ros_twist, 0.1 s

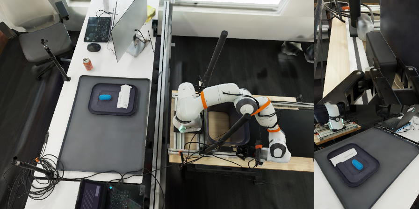R -366 197 61, 92 -18 -34, -17 -98 6, 29. Camera 162 598 1485, 2 -45 -89, -100 -7 1

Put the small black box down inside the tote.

twist: {linear: {x: -0.078, y: 0.038, z: 0.153}, angular: {x: -0.01, y: 0.16, z: 0.13}}
gripper: {position: 0.000}
